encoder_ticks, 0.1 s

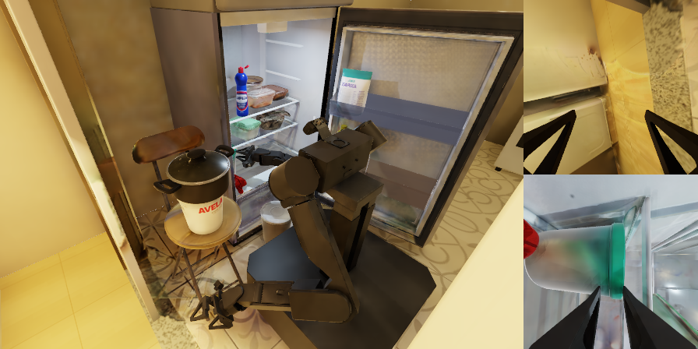R joints -33 10 36 -84 62 20 6, 593 0 505, 87 49 -8, 7 3 100, 32. L joints -46 -9 35 102 -41 -4 -31, 40 558 298, 32 80 -50, -19 -47 -86, 99. Camera -443 701 1224, 63 -53 -56, -64 -77 0
1669,2161,2457,1092,2754,2278,2119,32,1524,1946,2449,3212,1586,2002,1695,99

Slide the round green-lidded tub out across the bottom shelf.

1663,2158,2463,1094,2755,2278,2117,33,1524,1946,2449,3212,1586,2002,1695,100
